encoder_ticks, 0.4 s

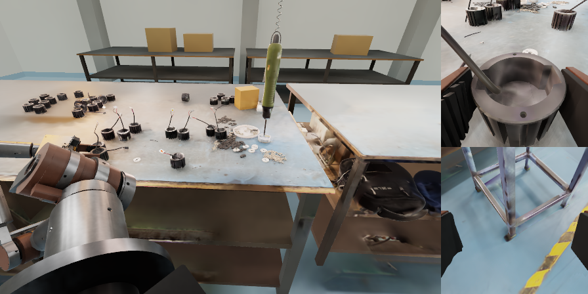R joints -101 77 113 -100 26 45 -11, 673 -469 -340, 77 0 -64, 0 -100 0, 72. L joints -44 -63 -36 -92 -119 112 47, 201 787 50, 91 -26 -32, -27 -96 0, 51. Torso joints 232. Base. Head 49 31. Camera 122 55 437, 57 64 -51, 75 -66 0
900,2928,3339,916,2343,2558,1923,72,1545,1336,1641,1006,689,3326,2586,51,232,0,0,2048,2601,2406

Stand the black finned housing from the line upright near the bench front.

900,2928,3339,916,2343,2558,1923,72,1531,1323,1647,1016,702,3337,2611,50,232,0,0,2048,2601,2406
